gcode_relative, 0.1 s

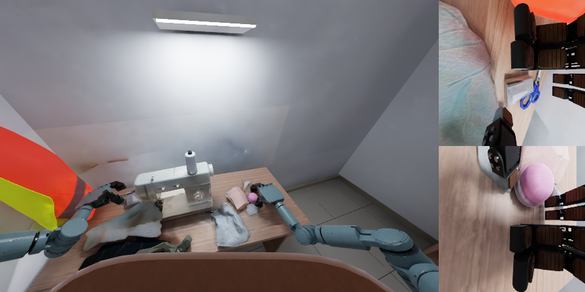R 509 -229 16, 1 18 -98, -99 13 2, 75, tips -77 -67 114, -95 -153 119, -72 -166 115, -14 -82 62, 5 -92 53. L 469 561 92, 8 -36 -93, 76 63 -18, 97, tips -77 62 115, -98 172 112, -73 184 109, -12 82 59, 8 92 54. Base. Camera 54 0 711, 84 0 -55, 0 -100 -1

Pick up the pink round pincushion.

T1 G91 G1 X-0.2 Y-0.1 Z-0.9 A0.0 B1.2 C0.0 S68.5
T1 M100 (index) 0.8 1.6 0.1
T1 M100 (middle) 2.0 4.0 0.4
T2 G91 G1 X0.0 Y0.0 Z0.0 A0.0 B0.0 C0.0 S99.9
